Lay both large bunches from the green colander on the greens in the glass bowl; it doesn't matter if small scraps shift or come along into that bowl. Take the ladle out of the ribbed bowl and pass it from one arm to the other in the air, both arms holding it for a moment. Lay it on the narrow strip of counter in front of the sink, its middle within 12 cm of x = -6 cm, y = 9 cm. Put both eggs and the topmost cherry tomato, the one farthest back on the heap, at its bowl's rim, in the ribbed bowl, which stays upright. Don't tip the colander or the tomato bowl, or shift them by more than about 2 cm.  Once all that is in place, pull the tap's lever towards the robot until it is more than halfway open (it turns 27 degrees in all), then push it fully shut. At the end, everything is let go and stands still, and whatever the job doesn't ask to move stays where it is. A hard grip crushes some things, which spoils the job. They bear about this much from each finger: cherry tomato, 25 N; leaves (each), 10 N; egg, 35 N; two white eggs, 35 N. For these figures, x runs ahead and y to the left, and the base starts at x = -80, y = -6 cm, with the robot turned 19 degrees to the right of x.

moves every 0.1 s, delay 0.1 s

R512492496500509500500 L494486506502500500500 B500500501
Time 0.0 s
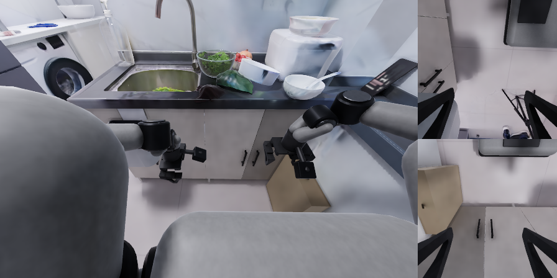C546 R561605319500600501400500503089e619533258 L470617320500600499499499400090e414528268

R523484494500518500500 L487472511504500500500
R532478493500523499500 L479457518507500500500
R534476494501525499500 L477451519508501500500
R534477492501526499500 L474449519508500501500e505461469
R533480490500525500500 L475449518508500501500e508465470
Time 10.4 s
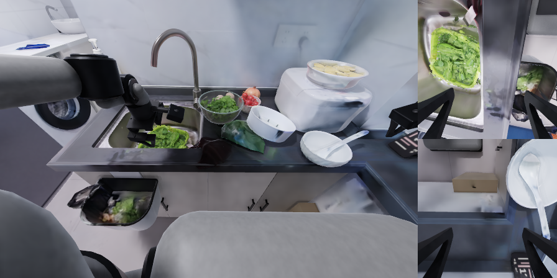C546 R619563299500600500500500600089e601488213 L458580328501599517499517401090e420504243

B519503500
B519503500
B519503500
B519503500
B519503500
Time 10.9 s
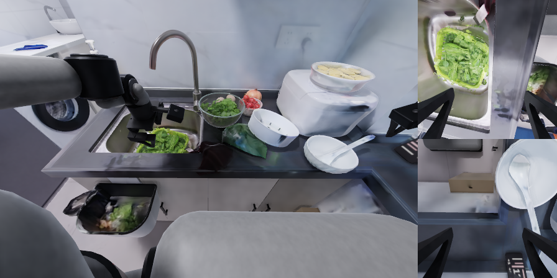C545 R617565303500600500500500600089e599490217 L456582333501599517499517401090e418505248

B519503500
B519503500
B519503500
B519503499
B519503499
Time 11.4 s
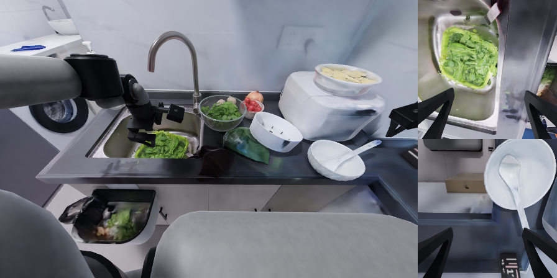C547 R615568301500600500503500600089e595492216 L455585335501599517497517402090e415508251

B519504500
B519504500
B519503500
B519503500
B519503499
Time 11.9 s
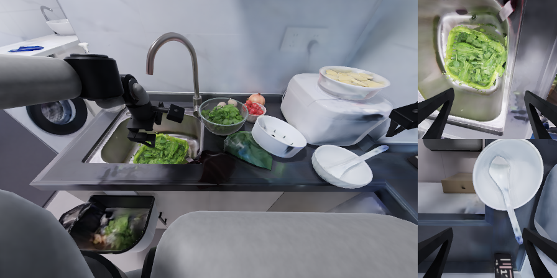C545 R619568302500600500501500600089e600492216 L458585331501599517499517401090e420508247

B519503500
B519503500
B519503499
B519503500
B514503500
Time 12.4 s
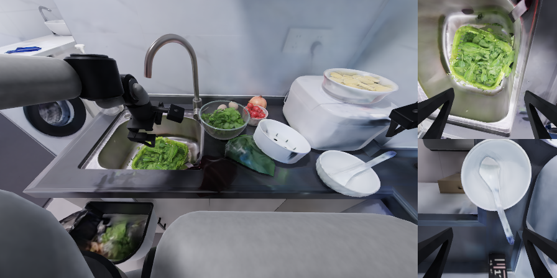C545 R614566308500600500501500600089e596491221 L453583338501599517499517401090e415506252

B509502500
hold
hold
hold
hold
L490512508499504502467
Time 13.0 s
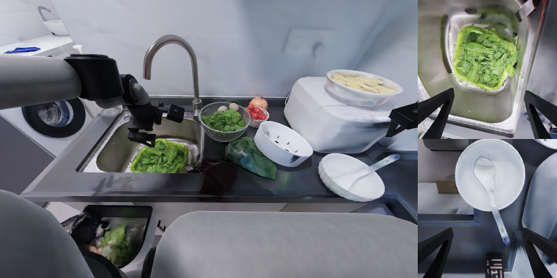C545 R618565305500600500501500600089e599489219 L457581336501599517499517401090e418505252

L480526515499509503467
L471540521498511503481
L471547522497513503500
L470549524497514503500
L472547526497515502500
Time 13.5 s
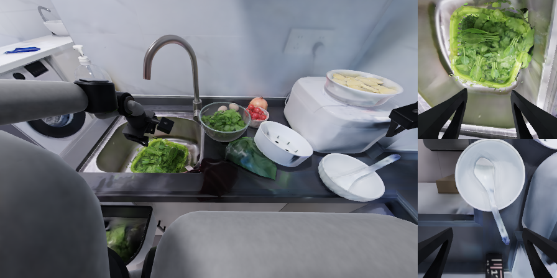C545 R618565305500600500501500600089e599489219 L444598344498599514481514403055e417511259

L472546526498515503500
L473547525498514503500
L479541521498512502500
L484534518498510501500
L494518510499506500500
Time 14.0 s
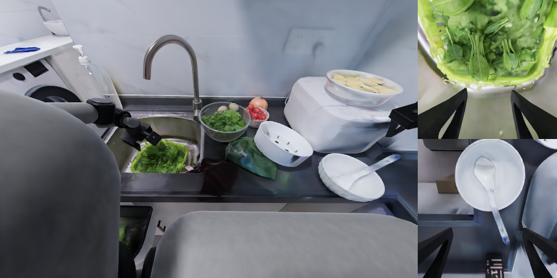C545 R618565305500600500501500600089e599489219 L428620357495599512459508409055e418524273

L502506504
L505499502
L504497503
L503497502
L502497502
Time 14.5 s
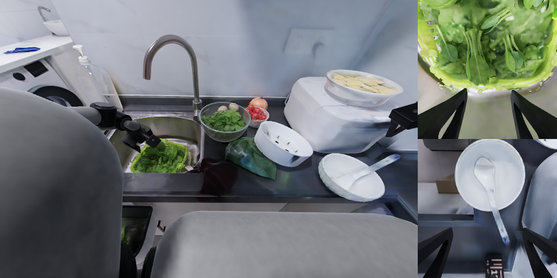C545 R618565305500600500501500600089e599489219 L426624358495599510456507410055e418528276

L502498502
L501498501
L500498501
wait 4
L502510508496501500500
L505521515492502500500
L507531512491502500500
L509537503492502500500
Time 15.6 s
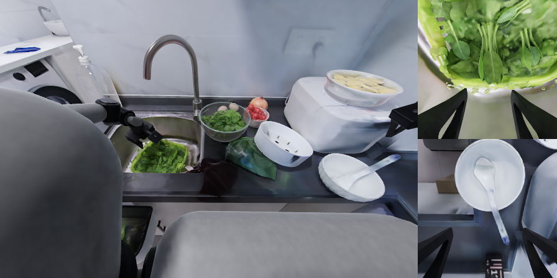C545 R618565305500600500501500600089e599489219 L428626364496600508454505411055e421532281

L504532497495501500500
L501524497
L501513497499500500476
L499506497499499500476
L500502498499499500488
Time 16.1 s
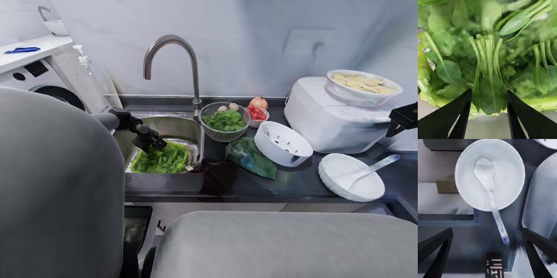C545 R618565305500600500501500600089e599489219 L429637364495600502453499412038e424540287

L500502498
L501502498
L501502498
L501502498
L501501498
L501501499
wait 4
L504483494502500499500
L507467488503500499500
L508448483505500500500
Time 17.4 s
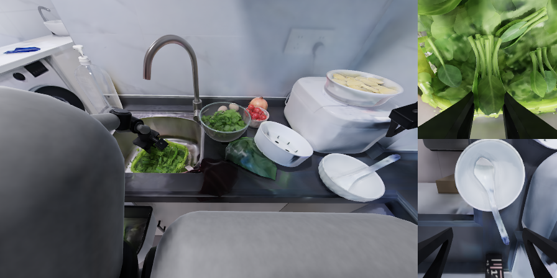C545 R618565305500600500501500600089e599489219 L432636362496600502452500412033e423537284

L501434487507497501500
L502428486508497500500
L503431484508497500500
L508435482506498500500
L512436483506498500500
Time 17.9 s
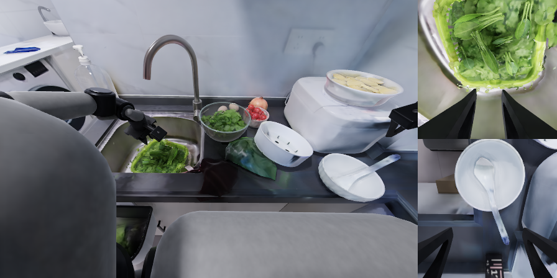C545 R618565305500600500501500600089e599489219 L438606353498599512453510412032e418518269

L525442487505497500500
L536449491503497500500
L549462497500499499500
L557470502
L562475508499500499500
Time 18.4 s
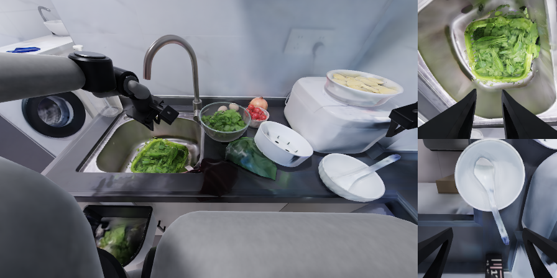C545 R618565305500600500501500600089e599489219 L455583348498599516458514411032e419508261

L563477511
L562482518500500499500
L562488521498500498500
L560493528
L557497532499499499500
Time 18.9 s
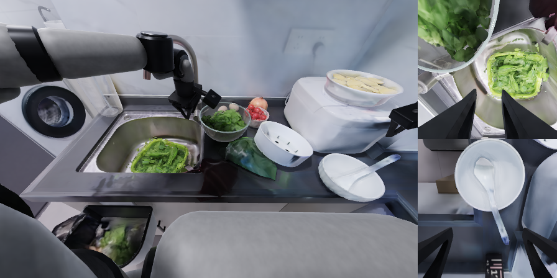C545 R618565305500600500501500600089e599489219 L486575356501599514459513410032e428510280

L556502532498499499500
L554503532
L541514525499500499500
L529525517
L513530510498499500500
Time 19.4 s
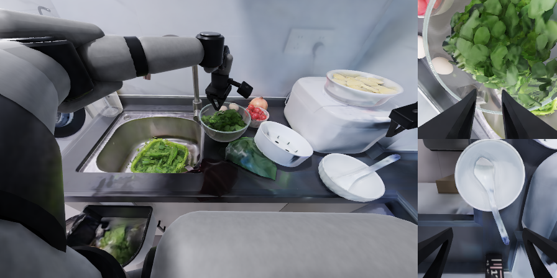C545 R618565305500600500501500600089e599489219 L512579370503599511460511409032e447518300

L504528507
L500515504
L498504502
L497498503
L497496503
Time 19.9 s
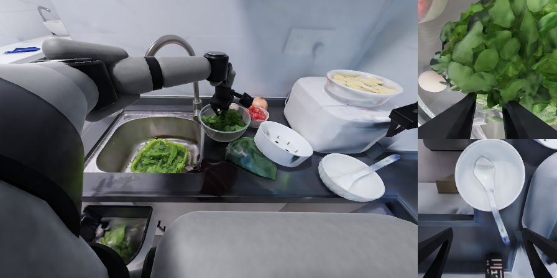C545 R618565305500600500501500600089e599489219 L515589372503600508461508408032e450524304

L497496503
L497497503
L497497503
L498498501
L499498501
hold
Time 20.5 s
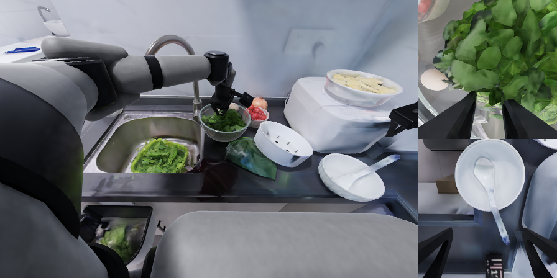C545 R618565305500600500501500600089e599489219 L514589372502600509461509408032e450523303

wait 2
L499485498500498500500
L499470497500497499500
L485460489500495499525
L473458481499493499525
L453478476499492499514
L444495474500493499500
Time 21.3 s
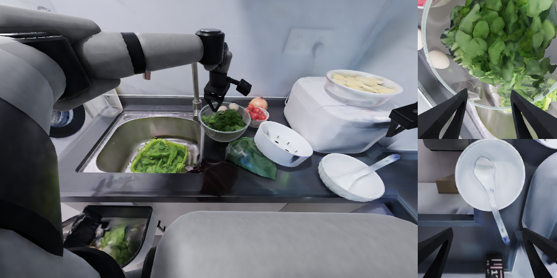C545 R618565305500600500501500600089e599489219 L507575368502599511468511406055e444516297

L439506472499493499500
L439508471498493499500
L441507472499493499500
L442509471499493499500
L444518475498493498500
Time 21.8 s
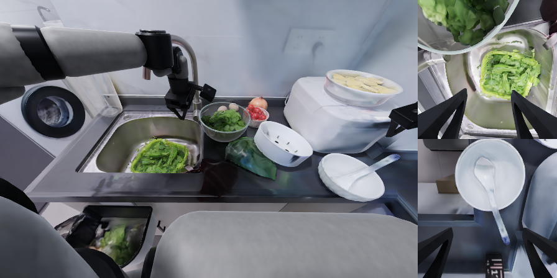C545 R618565305500600500501500600089e599489219 L476576356501599512480511403056e426510278

L445525479498492498500
L452539486498492499500
L459547492498493499500
L468555499498494498500
L470557504499494499500
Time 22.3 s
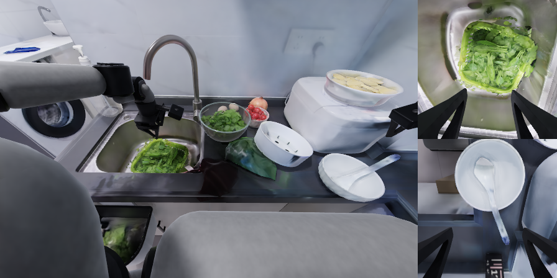C545 R618565305500600500501500600089e599489219 L452593350501599511492511401056e419513266

L472558505498494499500
L477558504498495498500
L483548504499496498500
L486536505500497499500
L496517504
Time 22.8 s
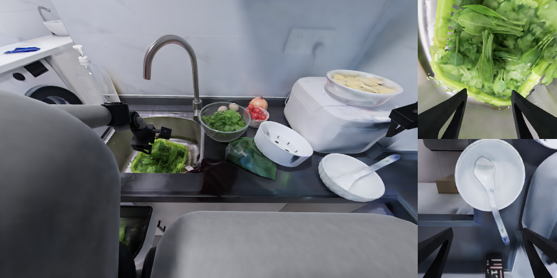C545 R618565305500600500501500600089e599489219 L437620352500600509504509400056e417524272

L502504503
L504499502
L504498503
L503498503
L504498503
L503498501
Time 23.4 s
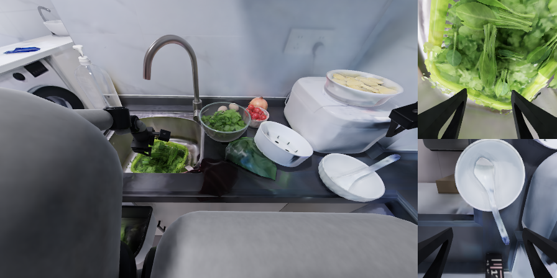C545 R618565305500600500501500600089e599489219 L436623353501600509505509401056e417526273

hold
hold
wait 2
L502511503494500500485
L505522506489500500485
L506528503491500500493
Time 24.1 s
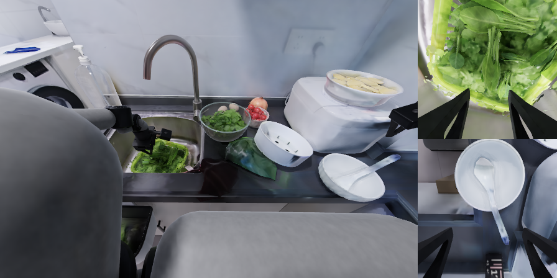C545 R618565305500600500501500600089e599489219 L436624355501600506504506400044e418528275

L507528498495501499500
L502524497
L497520498
L498511498499500500490
L500504499499500500490
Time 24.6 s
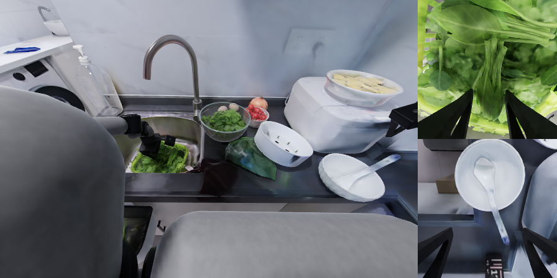C545 R618565305500600500501500600089e599489219 L438636355501600499503499400038e421536281

L499500500500500500495
hold
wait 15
L500499500500500500507
L500499500500500500507
hold
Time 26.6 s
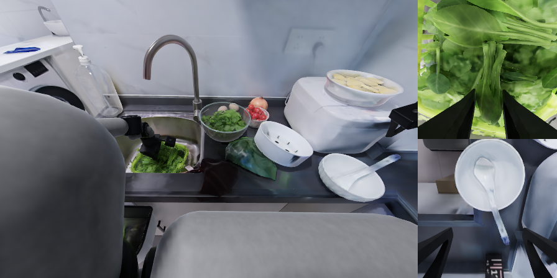C545 R618565305500600500501500600089e599489219 L438637355501600499503499400035e421536282

hold
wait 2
L500499500500500500492
L500499500500500500492
hold
hold
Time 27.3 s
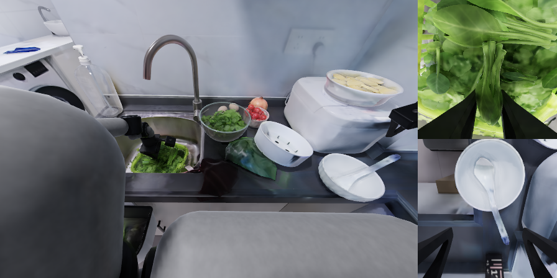C545 R618565305500600500501500600089e599489219 L438637355501600499503499400028e421536282

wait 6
L501499500500500500506
L500499500500500500506
hold
hold
hold
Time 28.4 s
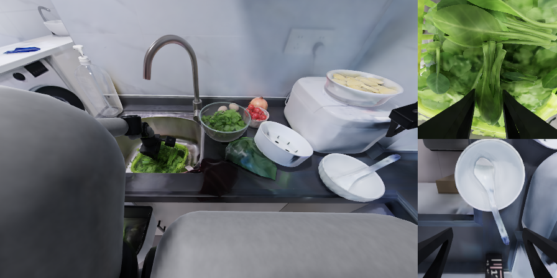C545 R618565305500600500501500600089e599489219 L438637355501600499503499400034e421536282

hold
L500499500500500500493
L500499500500500500493
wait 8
L500499500500500500506
L500500500500500500506
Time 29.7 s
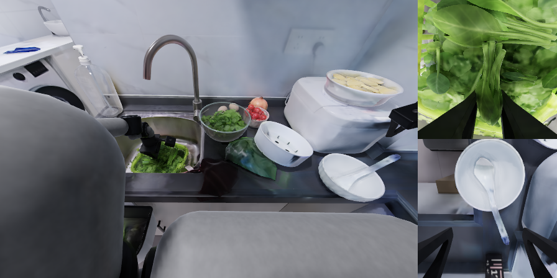C545 R618565305500600500501500600089e599489219 L438637355501600499503499400028e421536282

hold
hold
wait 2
L500499500500500500493
L500499500500500500493
hold
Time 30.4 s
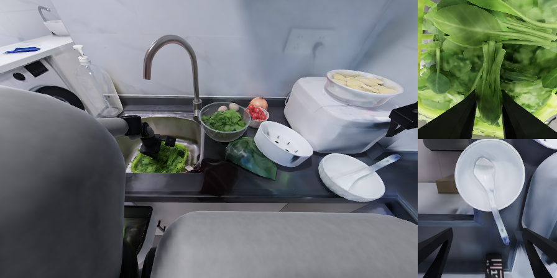C545 R618565305500600500501500600089e599489219 L438637355501600499503499400027e421536282

hold
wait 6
L500499500500500500506
L500499500500500500506
hold
hold
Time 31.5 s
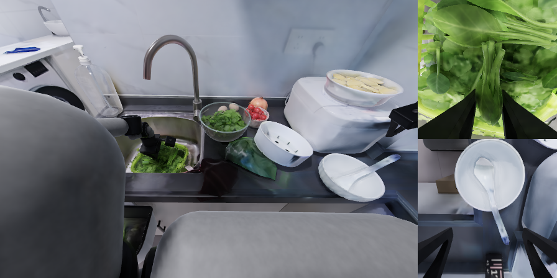C545 R618565305500600500501500600089e599489219 L438637355501600499503499400030e421536282

hold
hold
L500499500500500500493
L500499500500500500493
hold
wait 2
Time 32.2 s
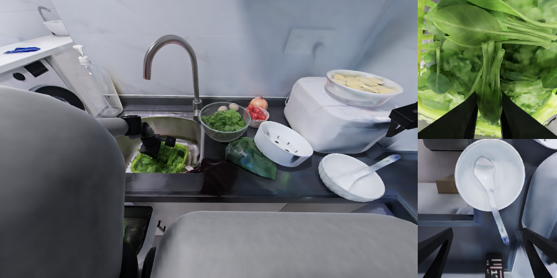C545 R618565305500600500501500600089e599489219 L438637355501600499503499400024e421536281

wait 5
L501483497
L502467493
L502459494
L499460495
L499479494
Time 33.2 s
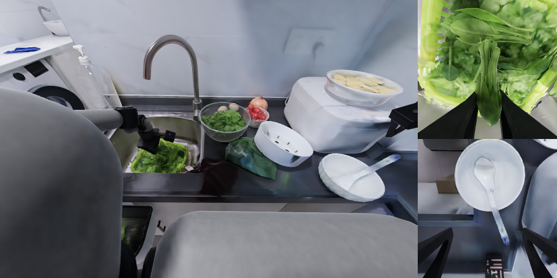C545 R618565305500600500501500600089e599489219 L440625354501600501502501400024e419530278

L499494496
L500501496
L500502496
L500502496
L501501496
L500501497
hold
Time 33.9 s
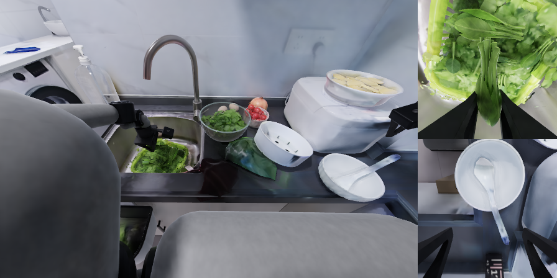C545 R618565305500600500501500600089e599489219 L439621353501600501502501400024e419526276

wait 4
L504483497502502500500
L507467495504504500500
L509446495508506500500
L508433498511506501500
L515433497510507500500
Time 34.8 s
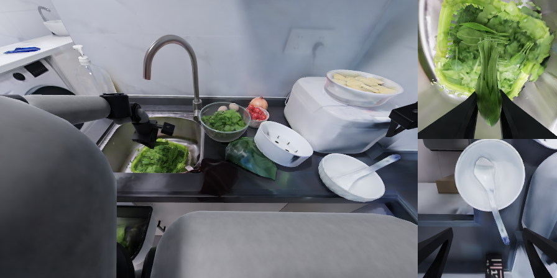C545 R618565305500600500501500600089e599489219 L443608350502600506496506400024e418519270

L524438497508508500500
L538448500505507500500
L548454504504507500500
L558464510502508500500
L563470513501507500500
